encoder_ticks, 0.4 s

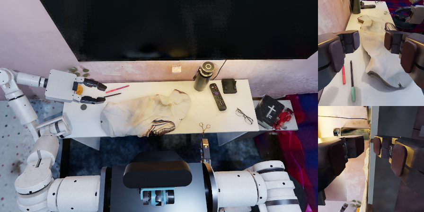R joints -102 73 -20 -68 90 -119 35, 252 -294 3, 100 -6 1, 1 0 -100, 30. L joints -130 -72 75 -86 -84 123 58, 496 293 196, -2 -88 -47, -100 2 -1, 63. Camera 41 -1 1181, 36 -2 -93, -3 -100 0
891,2880,1824,1275,3068,699,2451,30,568,1232,2903,1070,1093,3453,2709,63

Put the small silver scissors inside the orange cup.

904,2898,1842,1272,3084,708,2438,38,568,1232,2903,1070,1093,3453,2709,63
